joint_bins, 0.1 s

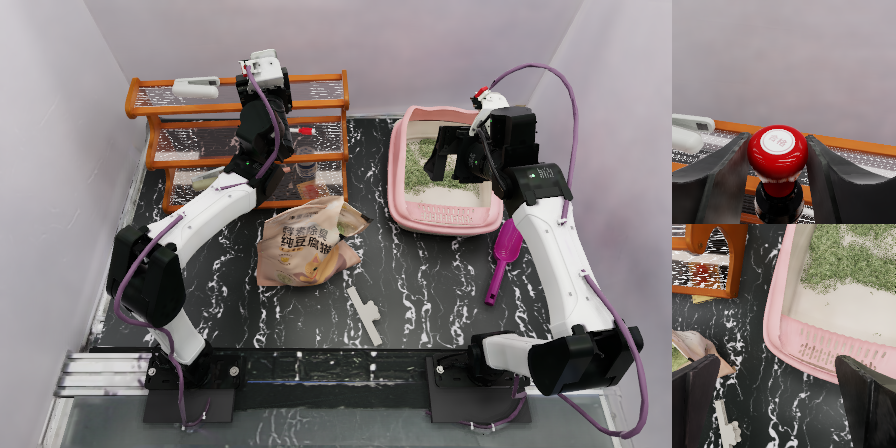R joints 8 72 77 -42 -10 10, 341 -221 300, 77 27 -58, 18 -96 -21, 87. L joints -31 96 79 34 -43 11, 479 151 397, 95 23 20, 23 -97 3, 40. Camera -181 8 963, 50 0 -86, 0 -100 0

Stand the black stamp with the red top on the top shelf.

128 128 128 128 128 128 255 130 142 142 133 131 128 99
